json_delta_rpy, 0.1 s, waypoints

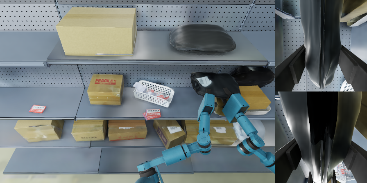R 716 -54 193, 96 27 0, -1 1 -100, 49. L 700 41 191, 98 -21 0, 0 0 -100, 44. Base. Camera 17 353 873, 69 9 -72, 12 -99 0

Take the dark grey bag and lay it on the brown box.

{"right": {"position": {"x": -0.7, "y": 2.0, "z": -2.8}, "rotation": {"roll": -0.2, "pitch": 0.5, "yaw": 0.4}, "grip": 0.09}, "left": {"position": {"x": -0.1, "y": 0.1, "z": 0.9}, "rotation": {"roll": 0.0, "pitch": -0.4, "yaw": -0.2}, "grip": 0.00}, "base": {"forward": -0.1, "left": 0.0, "turn_left": 0.1}}
